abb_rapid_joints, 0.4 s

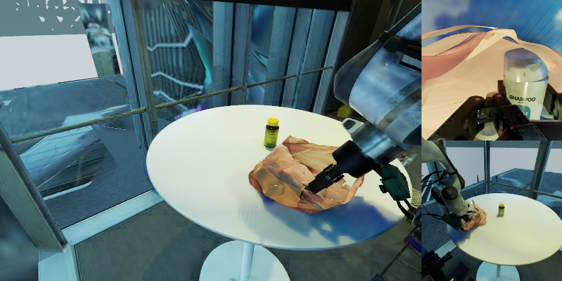R joints 0 15 20 -140 109 171 -97, 490 156 28, 40 39 -83, -22 92 32, 44. Camera 281 567 404, 75 -45 -48, -53 -85 -2
MoveAbsJ [0.2,14.9,19.8,-140.3,108.5,171.0,-96.6], vmax, fine, tool0;
g_MoveTo 44.5;

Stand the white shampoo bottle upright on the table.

MoveAbsJ [-0.5,12.6,20.2,-142.2,103.1,170.8,-92.9], vmax, fine, tool0;
g_MoveTo 4.8;
